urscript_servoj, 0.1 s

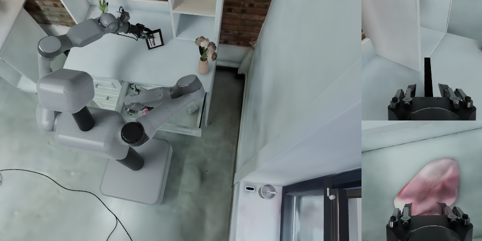R joints -149 -49 86 135 147 25 72, 301 -128 284, 30 -6 -95, -21 -98 0, 49. L joints -45 -74 94 -59 -100 21 28, 715 -82 487, 35 -65 -67, -88 -47 0, 46. Camera -256 -545 1764, 32 13 -94, 19 -98 -7
servoj([-2.6075, -0.8516, 1.4993, 2.3591, 2.5598, 0.4336, 1.2542]) # right
rq_move(113) # right
servoj([-0.7865, -1.2925, 1.6328, -1.0304, -1.7403, 0.3623, 0.4909]) # left
rq_move(121) # left

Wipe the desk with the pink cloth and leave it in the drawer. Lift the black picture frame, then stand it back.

servoj([-2.5794, -0.8534, 1.4980, 2.3799, 2.5845, 0.4448, 1.2596]) # right
rq_move(71) # right
servoj([-0.8059, -1.2697, 1.6319, -1.0616, -1.7403, 0.3700, 0.4903]) # left
rq_move(116) # left
